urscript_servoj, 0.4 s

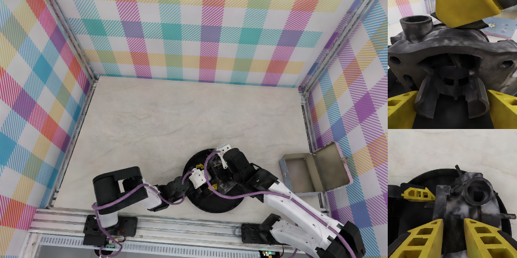R joints 44 61 42 -32 5 10, 224 -109 143, 50 37 -78, 55 -83 -4, 22. L joints -65 107 26 62 -9 -2, 201 -70 67, 53 -79 -32, -83 -55 -2, 75. Camera -90 -10 1000, 48 1 -88, 5 -100 1
servoj([0.7713, 1.0675, 0.7366, -0.5655, 0.0886, 0.1719]) # right
rq_move(194) # right
servoj([-1.1416, 1.8727, 0.4620, 1.0875, -0.1555, -0.0268]) # left
rq_move(49) # left

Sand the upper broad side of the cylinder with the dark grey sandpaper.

servoj([0.7750, 1.0718, 0.7831, -0.5975, 0.0797, 0.1771]) # right
rq_move(209) # right
rq_move(63) # left
